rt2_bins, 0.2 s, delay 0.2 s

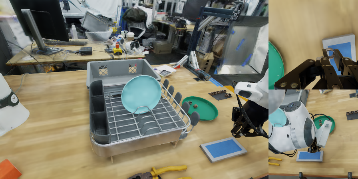R 349 48 58, 3 0 -100, -99 16 -3, 18. Camera 125 539 480, 79 -20 -58, -21 -98 5

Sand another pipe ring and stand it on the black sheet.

0 146 116 130 128 128 133 255
